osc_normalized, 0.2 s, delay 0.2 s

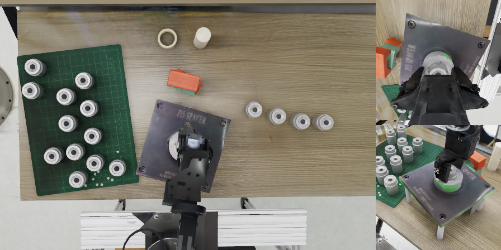R 233 -29 126, -1 2 -100, -100 1 1, 44. Camera 311 2 866, -5 -5 -100, -1 -100 5

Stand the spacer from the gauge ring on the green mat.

[-0.001, 0.002, 0.003, 0.000, 0.000, 0.000, -0.71]
